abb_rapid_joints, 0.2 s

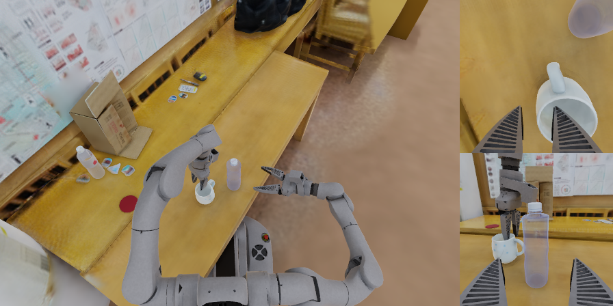R joints -89 -65 0 -99 54 -7 60, 514 -172 150, 38 90 -22, 92 -39 -2, 109. L joints -38 -4 145 -62 -108 72 -36, 523 121 94, -5 15 -99, -74 -66 -6, 48. Camera -131 -22 1304, 57 -1 -82, -3 -100 -1
T_ROB_R: MoveAbsJ [-88.6,-65.3,0.0,-98.7,54.3,-6.8,59.6], vmax, fine, tool0;
T_ROB_R: g_MoveTo 108.8;
T_ROB_L: MoveAbsJ [-38.4,-4.0,144.8,-62.1,-108.0,72.4,-36.1], vmax, fine, tool0;
T_ROB_L: g_MoveTo 48.5;

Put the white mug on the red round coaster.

T_ROB_R: g_MoveTo 110.3;
T_ROB_L: MoveAbsJ [-38.3,-4.7,146.4,-62.8,-111.1,71.3,-34.0], vmax, fine, tool0;
T_ROB_L: g_MoveTo 6.7;
